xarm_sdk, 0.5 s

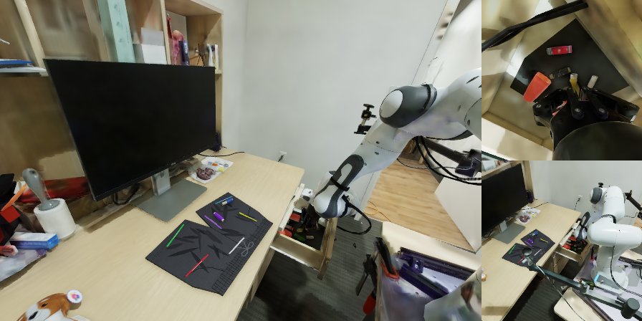R 382 -383 -186, 18 3 -98, -72 68 -12, 16. Camera 277 390 526, 49 -75 -45, -82 -57 6
arm.set_servo_cartesian([381.9, -382.8, -186.3, -173.3, 8.2, -132.2])
arm.set_gripper_position(153)

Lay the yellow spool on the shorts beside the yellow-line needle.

arm.set_servo_cartesian([370.5, -376.8, -125.2, -174.0, 6.4, -132.2])
arm.set_gripper_position(2)
